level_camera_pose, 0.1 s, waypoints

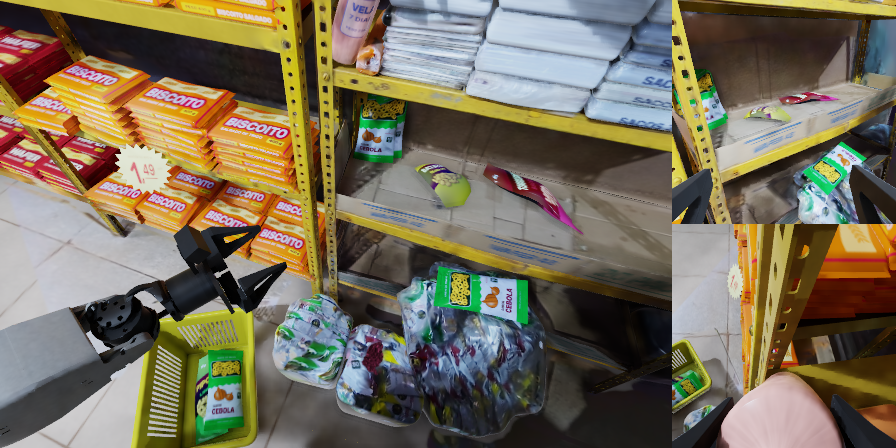R 37 144 527, -67 59 44, 46 -13 88, 57. L -107 437 279, 82 0 57, 57 0 -82, 83. Base. Camera 1182, 0 80 60, 100 0 0
R509536382433559544546487588057 L473609320582500557557500418083 B500500500

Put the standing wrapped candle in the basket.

R510537378437558551554485583051 L473609320582500557557499418084
